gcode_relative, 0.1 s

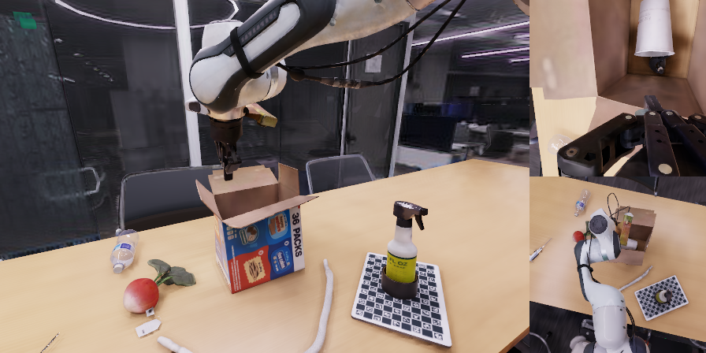R 698 271 315, 29 -7 -95, -96 -4 -29, 0. Camera 70 440 512, 88 -38 -30, -40 -92 -2

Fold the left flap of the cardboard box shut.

G91 G1 X-3.9 Y14.2 Z1.5 A-0.2 B-2.0 C-0.8 S0.2
